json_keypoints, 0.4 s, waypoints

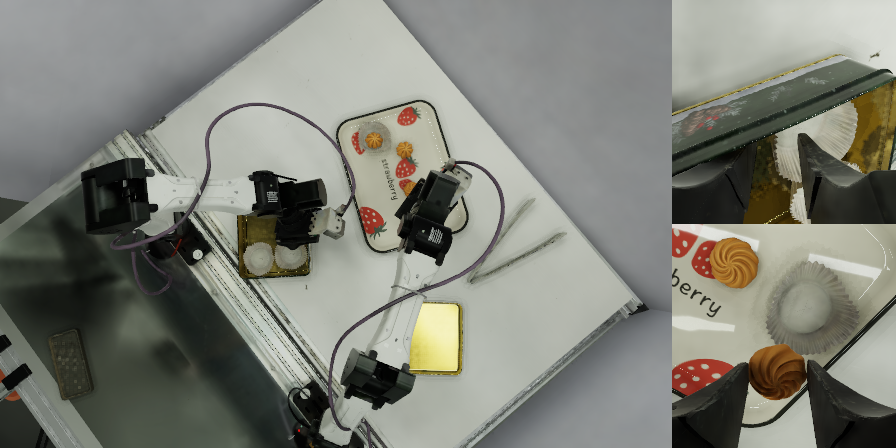R 475 -48 90, 42 11 -90, 28 -96 2, 42. L 212 90 33, -6 -52 -85, -64 -64 43, 26. Camera 268 -4 957, 5 7 -100, 78 -63 0
{"right": {"points": [424.2, -61.4, 198.3, 465.9, -18.7, 89.6, 483.2, -78.0, 90.6]}, "left": {"points": [219.0, 151.8, 135.0, 197.1, 74.8, 42.6, 226.7, 104.3, 22.7]}}

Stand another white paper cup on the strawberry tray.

{"right": {"points": [444.5, -75.2, 206.1, 491.0, -36.9, 99.9, 505.0, -79.5, 100.1]}}
